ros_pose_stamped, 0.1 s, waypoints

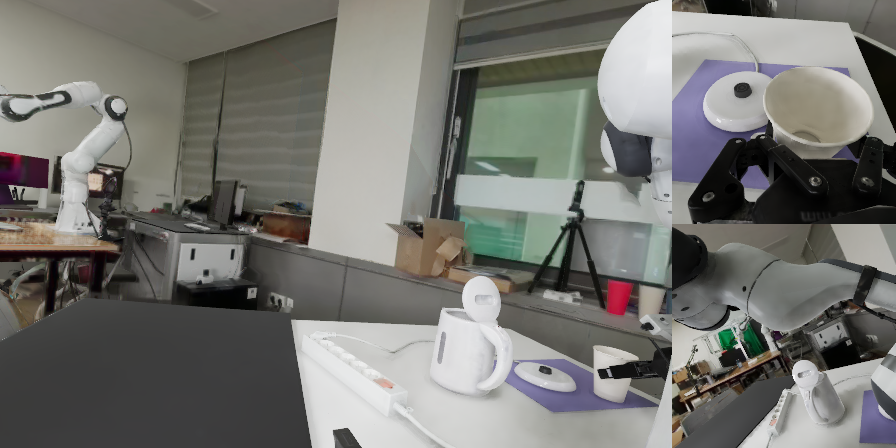R 480 -544 58, 86 7 -50, 8 -100 0, 77. Camera -153 379 357, 95 -30 -4, -29 -95 13
pose: {position: {x: 0.4799, y: -0.5443, z: 0.0575}, orientation: {x: -0.866, y: -0.036, z: -0.497, w: 0.022}}
gripper: {position: 0.0774}

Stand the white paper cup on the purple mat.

pose: {position: {x: 0.4780, y: -0.5436, z: 0.0585}, orientation: {x: -0.867, y: -0.038, z: -0.497, w: 0.023}}
gripper: {position: 0.0884}
